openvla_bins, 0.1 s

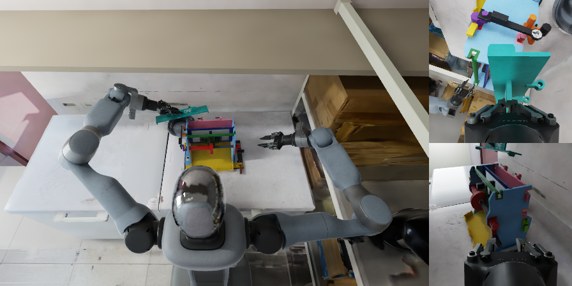R 238 -5 1151, -77 6 63, 36 -78 52, 39. L -170 -157 1134, 90 17 40, -22 -63 75, 7. Camera 1177, -1 -56 -83

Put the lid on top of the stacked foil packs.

128 128 128 128 128 128 97 132 129 127 128 129 130 0
